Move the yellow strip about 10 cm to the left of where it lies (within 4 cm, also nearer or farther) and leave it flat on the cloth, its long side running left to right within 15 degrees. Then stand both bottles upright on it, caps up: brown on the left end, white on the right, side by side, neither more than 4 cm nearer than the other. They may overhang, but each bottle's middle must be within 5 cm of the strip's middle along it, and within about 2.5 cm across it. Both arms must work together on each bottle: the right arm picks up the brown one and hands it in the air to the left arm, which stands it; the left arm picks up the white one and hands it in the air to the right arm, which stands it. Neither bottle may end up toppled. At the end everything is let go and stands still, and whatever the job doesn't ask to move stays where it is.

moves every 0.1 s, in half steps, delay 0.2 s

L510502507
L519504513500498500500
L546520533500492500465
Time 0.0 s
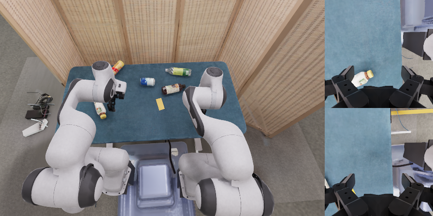C562 R557731371501600498500498400085e553647254 L433732377497600498496498400085e429647260

L574536552500488500465
L607568572498484498467
L626592586494482498483
L635612594492480495500
L637622600492480495500
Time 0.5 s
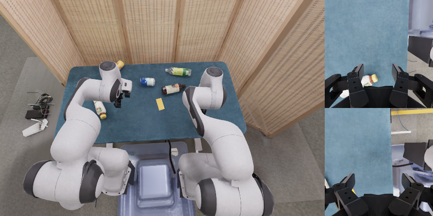C562 R557731371501600498500498400085e553647254 L441736383496600502501502400051e430645266

L639624603492478495500
L639624603492478493500
L639622601492478493500
L637620602492478495500
L633620602494480498500
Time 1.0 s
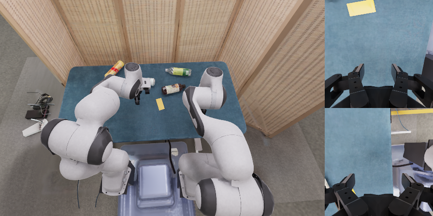C562 R557731371501600498500498400085e553647254 L465755399498600502513502401050e435640295

L631622604496480500500
L615620593496482500500
L602618582496484500500
L570600561498490500500
L545584545500494502500
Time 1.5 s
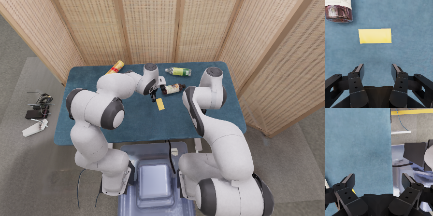C562 R557731371501600498500498400085e553647254 L486772414500600501525501403050e440645325

L520558530
L505536518
L501518512
L499510510
L499508508
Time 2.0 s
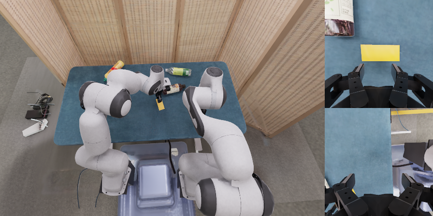C562 R557731371501600498500498400085e553647254 L495787421502600499529498404050e444654340

L500510506
L500510504
L502510504
L502510504
L502508504
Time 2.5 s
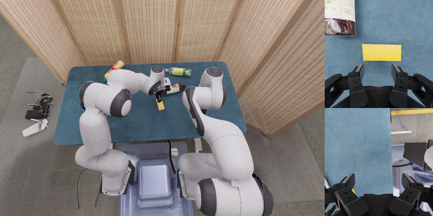C562 R557731371501600498500498400085e553647254 L495787422500600500529500404050e444654341

L502506504
hold
hold
hold
hold
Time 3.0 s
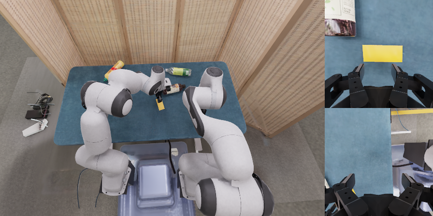C562 R557731371501600498500498400085e553647254 L495788422500600500529500404050e445655342

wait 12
L506508494
L515518489
L523546486500502500500
L529572484
L521584488
L511586493
L502570500
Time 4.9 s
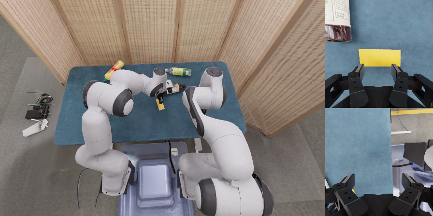C562 R557731371501600498500498400085e553647254 L498792420500600501528501404050e446657343

L498552506
L497536510
L501528512
L501524512
L503526510
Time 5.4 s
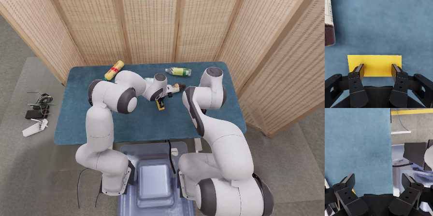C562 R557731371501600498500498400085e553647254 L499803419500600500528500404050e448661348

L503526510
L501526510
L493526510500488500500
L485526507500476498500
L469526506498452498500
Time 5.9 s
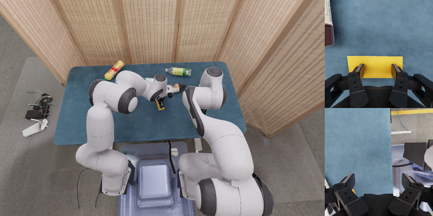C562 R557731371501600498500498400085e553647254 L499804419500600500528500404050e449662349

L452526500498432498500
R497504508500490500500 L436526495498416498500
R495510514500482500500 L425526488498408500500
R485524539500454500500 L417526482496406500500
R475538560498428502500 L411526477494406500500
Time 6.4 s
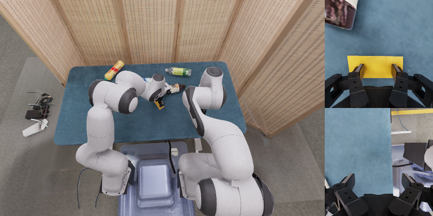C562 R557731371501600499501499400085e554647254 L495803421501600501559501419050e449661348

R470556580496406502500 L410526475494406500500
R469566592494396500500 L408526473494404502500
R470568602492392499500 L410526469494406502500
R470568604492390497500 L414526466494408500500
R472566606494388498500 L424526466494422500500
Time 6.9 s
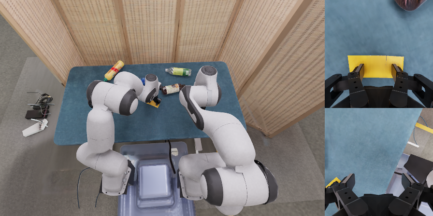C562 R551737380500600501548501412085e557643264 L484803421501600502594500466050e449659345

R472566606496386496500 L432526467494434500500
R474566606496386496500 L448524468492454499500
R474564604496386496500 L460524471494470502500
R472564604496388496500 L470496472494484502500
R470566606496388496500 L476470474494490502500
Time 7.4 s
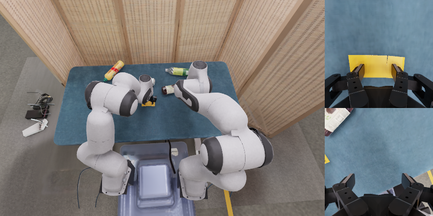C562 R545747396499600500591501459085e558639286 L475803420501600503600499505050e449657343

R468566606498388498500 L476416474494492500523
R464568606498388500500 L482366477494494500523
R464568606496388502500 L481326481496496498521
R464568606496390500500 L477304480498496498509
R462568605498390500500 L470302478
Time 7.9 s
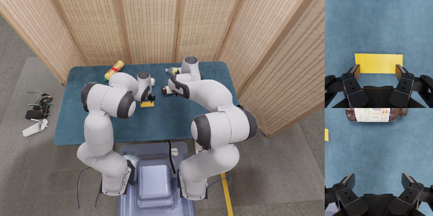C562 R539757413501600500595499530085e553641307 L472797419499600501599501511064e448654339

R458568607498390502500 L462308477
R456570605498388502500 L459318479
R458570605498388502500 L461322483
R462568605498390502500 L463324489
R462568605498394502500 L464324495
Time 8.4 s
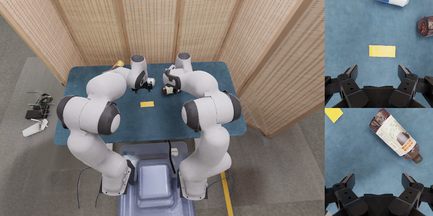C562 R531768432502600500545499589085e546649327 L467758418500600501599500513073e436642316

R469562596498406502500 L466338497
R474556584498416502500 L468352498
R483544563498438500500 L474390498
R492532548498454498500 L480422499496504500500
R498518528498472498500 L488462497496506500500
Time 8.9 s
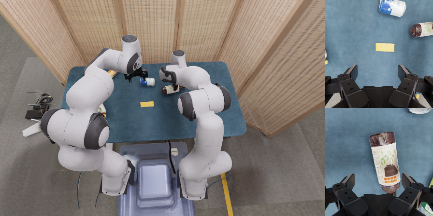C562 R524778447499600501485499599085e544659342 L462726418500600502599500515073e430639303

R503510516498484498500 L492486497494506500500
R505506508498490498500 L494500496494508500500
R506506504496492496500 L494502496494508500500
R506508502496494496500 L496502498496508500500
R506508502496494498500 L496502498496506500500
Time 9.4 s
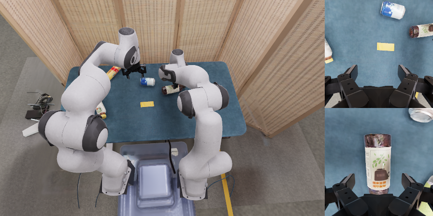C562 R522780452499600501472498596085e544663346 L460718418500600502599500516073e429639301

R504508504 L496500500496506500500
R504508504
R504506504
L504500504
L506502502
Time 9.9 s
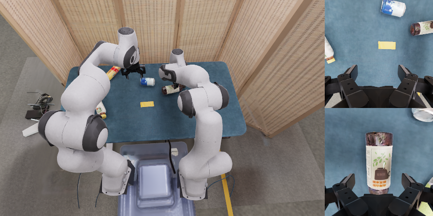C562 R523781452500600500469500595085e545664347 L459718417500600500599500512073e429639301

R498496498 L506502500
R498496498 L506502500
R500496498 L506500498
L504498498
L504498496
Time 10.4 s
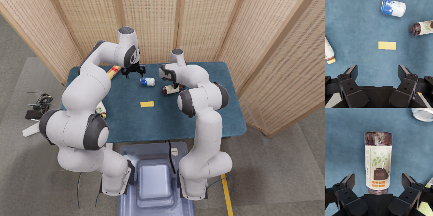C562 R523781452500600500469500595085e545664348 L459719418499600500599501512073e429639302

L504498496
L504500496
L504500496
L502500498
hold
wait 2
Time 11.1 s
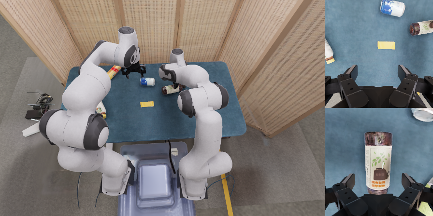C562 R523781452500600500469500595085e545665348 L460719418500600500599500512073e429639302

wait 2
R500512500500502500500
R500524502
R500558502500504500500
R500592504
R500610506
R497618510
R497596512
R497570514504504500500
R497540516504504500500
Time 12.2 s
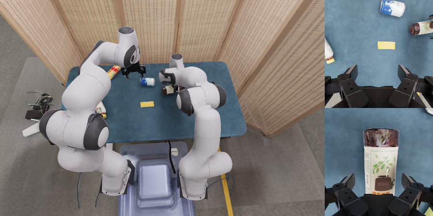C562 R523792451500600498469502595085e544668352 L460719418500600500599500512073e429639302

R497520518504504500500
R497512518504504500460
R495510518504504500460
R495512514504504498460
R497514512504504498460
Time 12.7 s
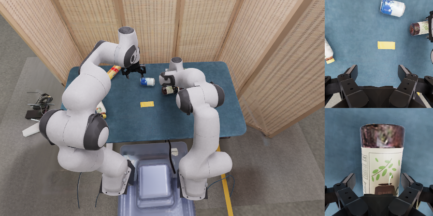C562 R524799451500600498469502595083e544672354 L460719418500600500599500512073e429639302

R495516510502504500460
R495516510502504500460
R495498508502502500460
R495480508
R495436508
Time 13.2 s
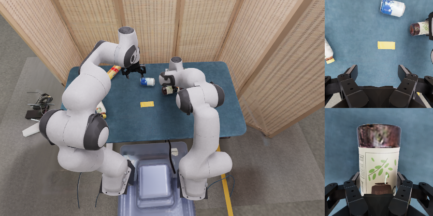C562 R524798452501600499470501595061e544672354 L460719418500600500599500512073e429639302

R495392508502504502490
R488364501500514506490
R483346489497526512490
R468362474490546521490
R451386460484562531490
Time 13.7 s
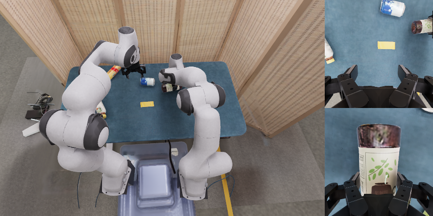C562 R523791454500600499474501596061e544670353 L460719418500600500599500512073e429639302

R439414453477574538490
R433430451473580540490
R434436449467584540490
R434434449461584537490
R432428447457584537490
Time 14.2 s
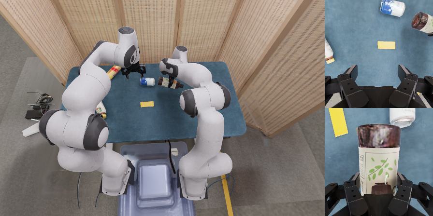C562 R516777450484598493509508599061e547664348 L460719418500600500599500512073e429639302

R430422449453582537490
R430420449449580534490
R430418449445578532490
R430418447439574532490
R428418446437572531490
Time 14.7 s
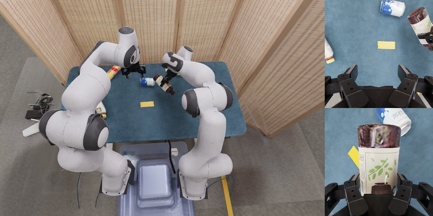C562 R504771443456588482557543570061e549663347 L460719418500600500599500512073e429639302

R428420446434570529490
R430422449430566529490
R430424449426562527490
R430428449422560526490 L502500500
R429436453420556526490 L504500500
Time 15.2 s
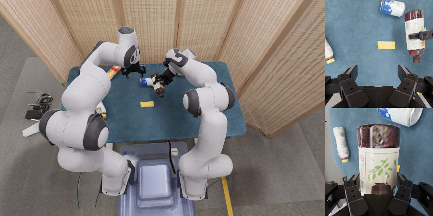C562 R493764436436573475570569520061e550662347 L460719418500600500599500512073e429639302

R429442455418552526490 L506500500
R429450457414546526490 L510500501
R429456461412542525490 L512500503
R429462463408538525490 L514500503
R430462467406534525490 L516500505
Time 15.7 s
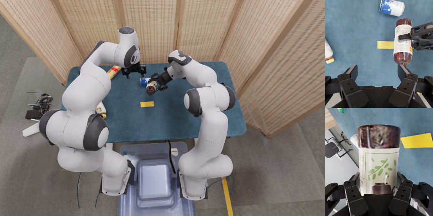C562 R481759427418548469557567453061e551663348 L460719417500600500599500512073e429639302

R430462467406528525490 L514500505
R432458471406524525490 L514500507
R440456475414518524490 L509500509
R445456480422514522490 L507502509
R459454487440510522490 L507514509
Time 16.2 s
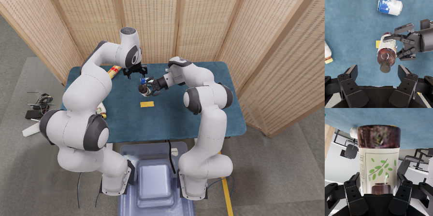C562 R470759420409524465541533415061e552668352 L462719417500600500599500511073e430639302

R470454494456508519490 L505526508
R482452501475508516490 L505548508
R490452505485506515490 L505564508
R491450507493506514490 L505566508
R493450508495506514490 L505560508
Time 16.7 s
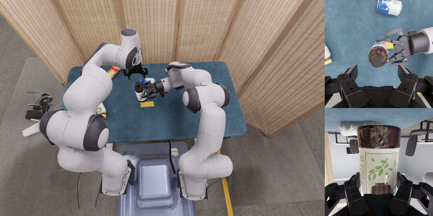C562 R463759416407506465535501406061e552673356 L463721417501600500599499510073e430639302

R491452507497506514490 L505540510
R492452505497504514490 L503522510
R494460504499504512490 L503510512
R498472502500502506490 L503504512
R500484500 L503504512
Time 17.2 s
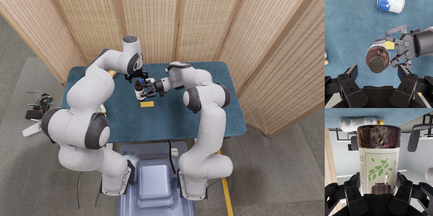C562 R462757416406502466534499406061e552673356 L463729417500600500599500510073e430639303

R502490498 L503504510
R500494498 L503504510
R500498496 L503504510
R500502496 L503502508
R500504494 L503500508
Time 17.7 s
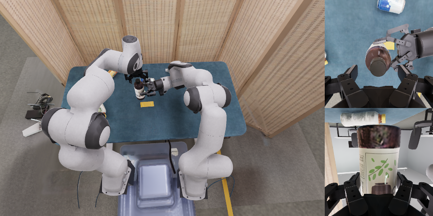C562 R462753417406499467533500406061e552672356 L463730417500600500599500511073e430639304

R500504496 L504498504
R500504498
hold
L500498496
L500498496
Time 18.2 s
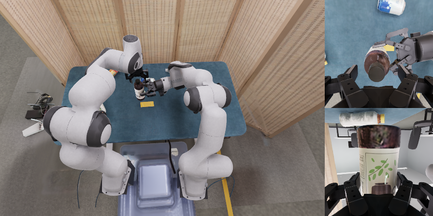C562 R462753416406499467533500406061e552672355 L463730419500600500599500512073e431639305

L500500496
L500500496
L500500496
L500500496
L500500496
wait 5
L498498498500498500460
L498498498500498500460
L498498498500500500460
L498498500502500500460
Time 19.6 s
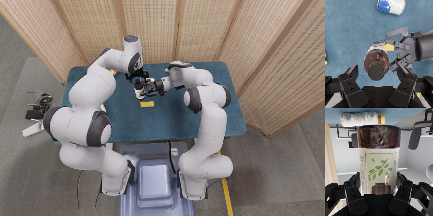C562 R462753416406500467533500406061e552672355 L463730418500600500599500513063e431639305

L498498500502500498460
L500498498502500500470
L500498498502500500472
L500498498500500500472
R498498500500500500524 L500498498500500500472
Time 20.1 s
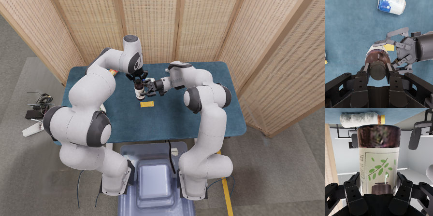C562 R462753416406500467533500406061e552672355 L463730418500600500599500513028e431639305

R498498500500500500524
R510500503500500500524
R522502506500500500518
R567510519500500500505 L500494502
R608516532 L500492506
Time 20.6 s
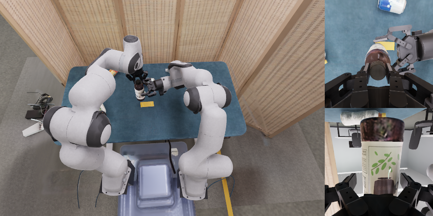C562 R462751417405499467533501405082e553671355 L463731418500600499599500513028e431639305

R643520545 L500516506
R661524550 L501540508
R645528545498494496500 L501582508
R620532537496494496500 L501620508
R578538526496492496500 L499632508
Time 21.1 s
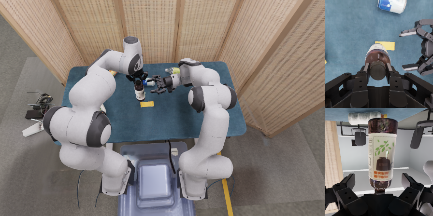C562 R480749423405499470530502405085e558671354 L463733418500600500599500513028e431640306

R547544516496490498500 L499628508
R524546506496490498500 L499602508
R514546501496490498500 L499574510
R514544499496492498500 L501550510
R512542499496492496500 L499538510
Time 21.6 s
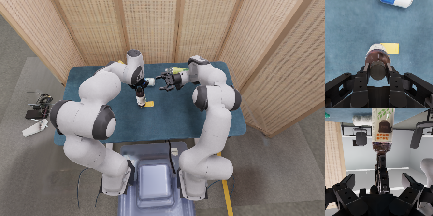C562 R492748428404499470530502405085e563673355 L463753417499600499599501513028e434641312

R512540499496492496500 L499534508
R512540499496492496500 L500534506
R512536501496494498500 L500532506
R508528501 L500528506
R506514502 L500522506500500498528
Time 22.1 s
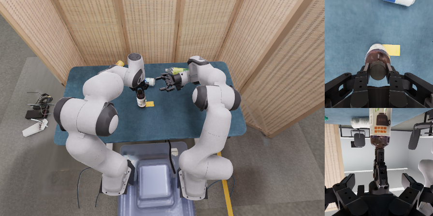C562 R493750427405500468532501405085e563675357 L463759418499600500599501513028e435642315

R504502500 L498522504500500498528
R502480500510500495500 L498522504500500498528
R500462498521500488500 L498522504500500498520
R498434498540498477500 L498506500498500498507
R498412494557496466500 L496490500
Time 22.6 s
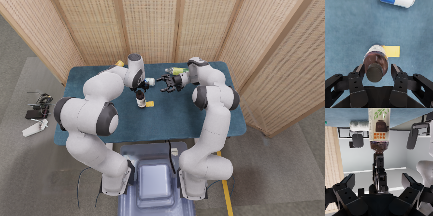C562 R494754428406500467533500406085e564678359 L464759418500600501599500513049e435642315

R497392490571494457500 L492456499
R493380483578490452500 L488422497
R492380475580486450500 L454418493498498500529
R494386469578482450500 L423424488498494500529
R495392464576476452500 L375454481498490500528
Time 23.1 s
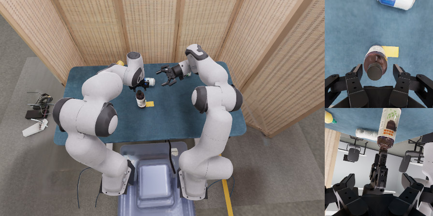C562 R495739432411530465542524412085e560665349 L463755419500600501599499514057e434641314

R493398461574472453500 L343478476496488502515
R489402459570466453500 L324508471496488502500
R485402459568464453500 L318528466496488504500
R479398460564458453500 L322558467498488504500
R477394464562454452500 L326582469500488504500
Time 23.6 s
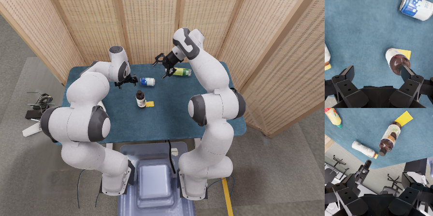C562 R493719429433569472567540437085e553650331 L441747418502600501597498525085e429640307

R474390466556450452500 L328602471500488506500
R474390468552448452500 L327618475498488506500
R476392468544446451500 L329624479498488506500
R478394468538444451500 L333626485496488506500
R480406470529448456500 L356612489496490504500
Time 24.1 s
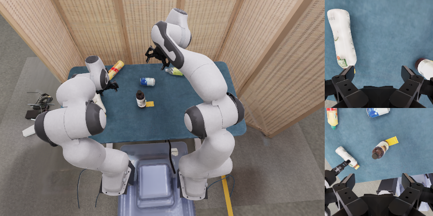C562 R489702425464592485590530469085e547645320 L411759414503600502593497536085e425640308

R482416475523454462500 L378598493496492502500
R483442483516464473500 L414572502
R485462491509472481500 L439550507
R488484497505480490500 L465528511
R490494499500486496500 L481514511
